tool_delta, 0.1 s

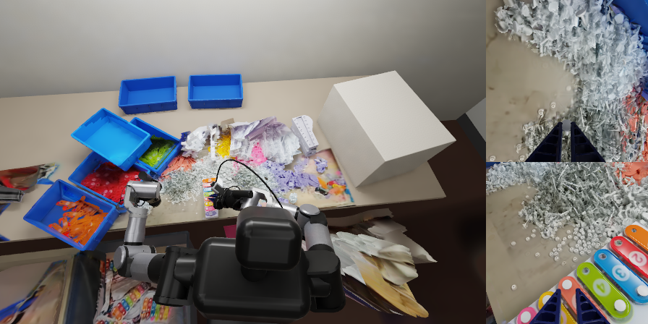R -149 1204 438, -78 56 29, 44 15 89, 15. L -423 1192 441, -16 96 25, -33 -29 90, 10. Camera 1284, 2 88 48, 100 -2 0

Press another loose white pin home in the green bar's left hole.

R502501485499496518504 L488499493493501510490
